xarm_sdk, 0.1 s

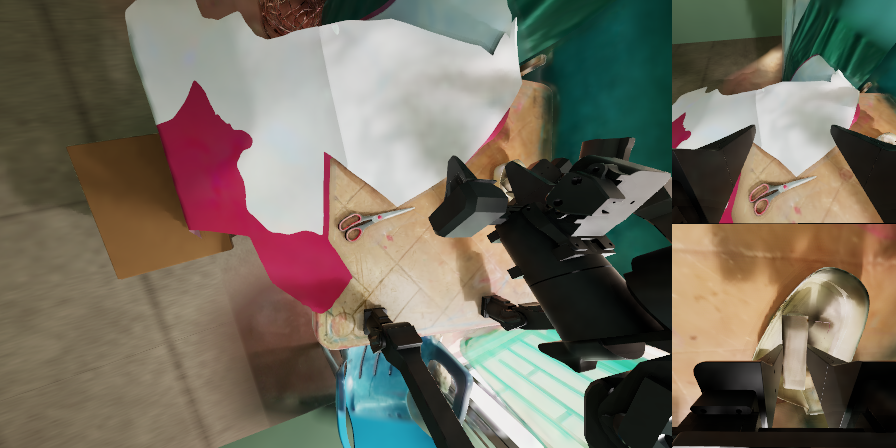R 362 -216 41, 9 -10 -99, 70 -70 13, 22. L 354 195 299, 79 -2 -61, -1 -100 2, 86. Camera 298 445 515, -7 -25 -97, 2 -97 25
right.set_servo_cartesian([362.3, -216.0, 40.9, 172.4, 0.5, 44.8])
right.set_gripper_position(214)
left.set_servo_cartesian([353.9, 194.7, 298.9, 178.1, -52.3, 1.2])
left.set_gripper_position(850)

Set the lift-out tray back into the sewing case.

right.set_servo_cartesian([361.7, -216.7, 76.7, 172.2, 0.3, 44.8])
right.set_gripper_position(0)
left.set_servo_cartesian([353.8, 194.8, 299.0, 178.1, -52.4, 1.2])
